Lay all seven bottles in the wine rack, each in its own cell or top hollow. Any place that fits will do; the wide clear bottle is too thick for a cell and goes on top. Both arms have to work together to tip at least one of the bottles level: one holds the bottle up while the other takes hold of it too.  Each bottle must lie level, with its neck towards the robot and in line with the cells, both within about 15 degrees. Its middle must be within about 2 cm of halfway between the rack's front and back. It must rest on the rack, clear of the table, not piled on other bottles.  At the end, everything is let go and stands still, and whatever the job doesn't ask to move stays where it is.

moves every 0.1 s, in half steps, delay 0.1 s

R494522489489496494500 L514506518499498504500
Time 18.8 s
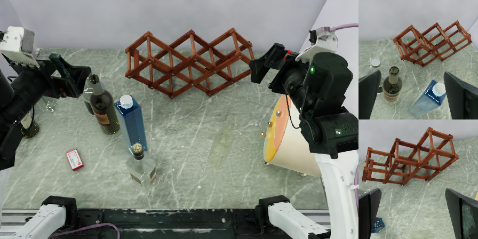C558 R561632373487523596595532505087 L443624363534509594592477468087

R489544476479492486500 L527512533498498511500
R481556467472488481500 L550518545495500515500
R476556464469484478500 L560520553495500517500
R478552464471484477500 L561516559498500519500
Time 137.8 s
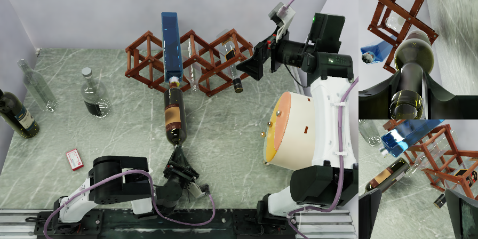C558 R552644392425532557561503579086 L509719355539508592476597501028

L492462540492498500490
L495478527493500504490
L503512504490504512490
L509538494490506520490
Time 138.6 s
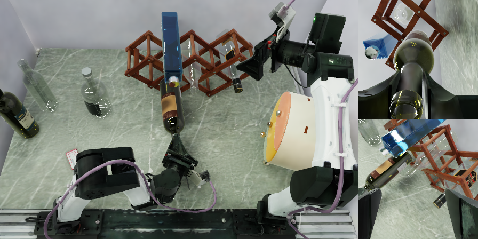C558 R552643391425532558561502579086 L507711362536506593483599500028

R503502504 L503522495495502513490
R503502504 L501514496496500511490
L500508498497500507490
hold
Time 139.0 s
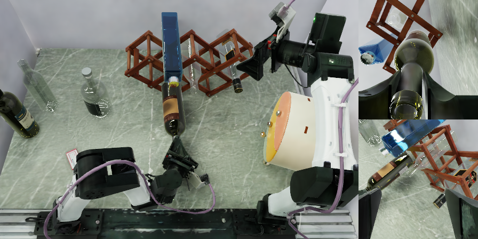C558 R552643391425532558561502579086 L508714361537511592477597497028

L498496500
L498492500
L498490500
L498490502
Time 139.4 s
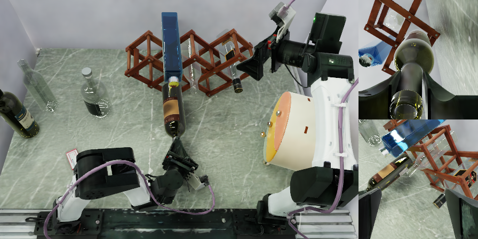C558 R552643391425532558561502579086 L508715361538513592475597497028

L498490502
L498492500
L498494500
L498496500
hold
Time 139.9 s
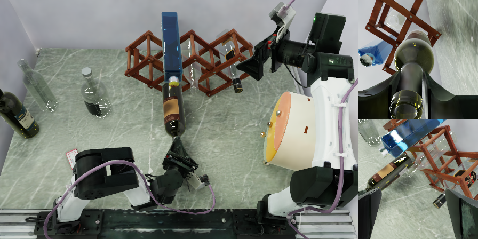C558 R552643392425532558561502579086 L508715361538512592476597497028

hold
L496496501502500500490
L496494499
L496494501
L496496501
L495498503
L495500503
L495500505
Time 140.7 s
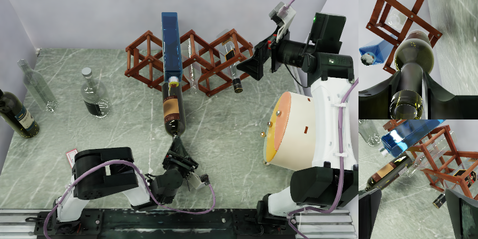C558 R552643392425532558562502579086 L508714361538512592477597497028

L495502505
L495502507
L495502507
L495502507
L497502507
L498502509
L498502509
L496502511
L496502511
L496502513
L498502513
L500502510
L500502510
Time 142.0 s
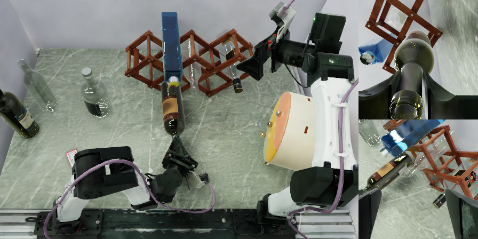C558 R552643392425532558562502579086 L508714362537511592477597497028

L500502510
L500502512
L500502510
L502504508
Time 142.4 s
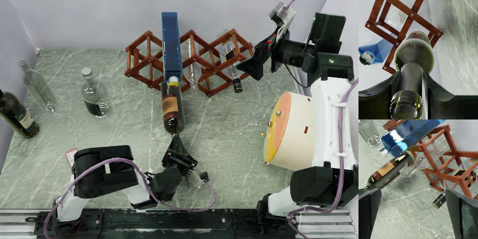C558 R552643392425532558561502579086 L507713363537511592477597497028

L503504504
L501504504
L501504506
L501504506
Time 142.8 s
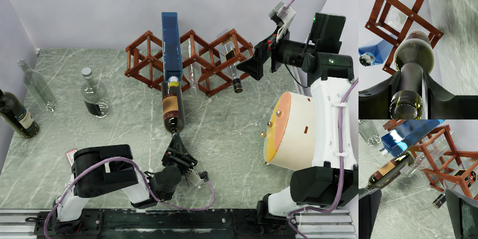C558 R552643392425532558561502579086 L507713363538511592477597497028

L500504508
L500504510
L501504514
L502504518
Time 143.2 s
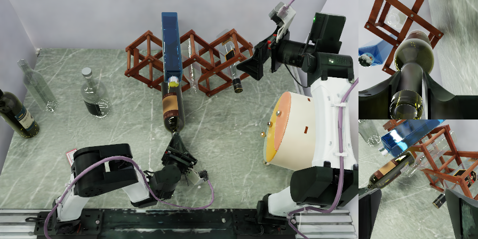C558 R552643392425532558561502579086 L507714364538512592477597497028

L501504516
L502504510
L503504505
L503504504
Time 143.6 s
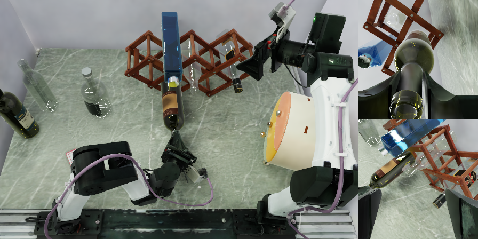C558 R552643392425532558561502579086 L507714366538512592477597497028

L505504503
L503504504
L503504504
L502506502
L500506502
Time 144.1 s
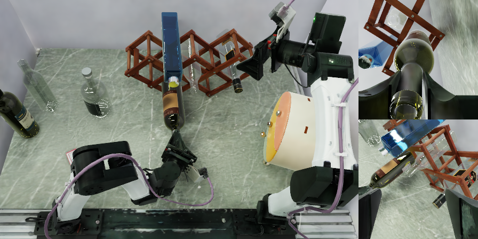C558 R552643392425532558561502579086 L507713366538511592477597497028

L500506500
L500508500
L500508500
L500506500
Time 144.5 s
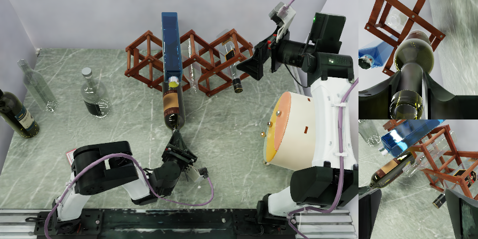C558 R552643392425532558561502579086 L507713366538511592477597498028

hold
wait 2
L500500510502502500490
L500502520504504499490
L502502538504506497490
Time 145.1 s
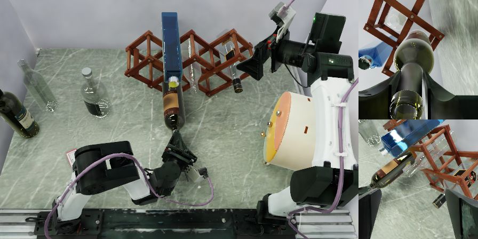C558 R552643392425532558561502579086 L507714367538511592477597498028

L506500550505506497490
L508498562505508497490
L511494563507510496490
L513494553505510497490
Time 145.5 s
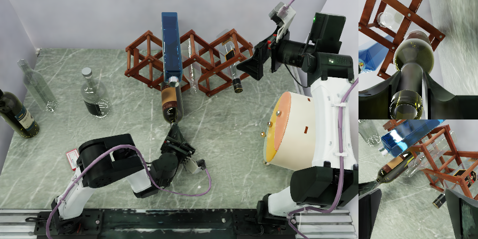C558 R552643392425532558561502579086 L506715374537510592476597499028

L511494543506508499490
L510492531504508497490
L507494525504506497490
L504494522
